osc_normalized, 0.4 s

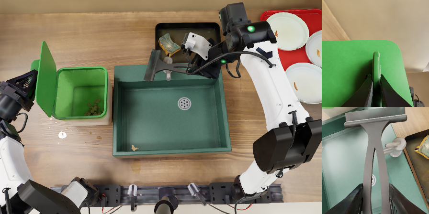R 370 -91 228, 11 55 -83, 95 -31 -9, 31. L 329 360 285, 88 -46 -11, 2 -20 98, 9. Camera 30 4 900, 31 1 -95, -2 -100 -1

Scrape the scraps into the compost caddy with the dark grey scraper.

[0.001, 0.000, 0.007, 0.010, 0.004, 0.003, 1.00, 0.000, 0.000, 0.000, 0.000, 0.000, 0.000, 1.00]
